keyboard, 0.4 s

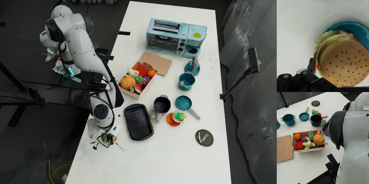R -164 1075 374, -1 100 2, -26 -2 97, 88. Camera 1112, 1 84 54, 100 -1 0

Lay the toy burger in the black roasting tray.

> a1 f2
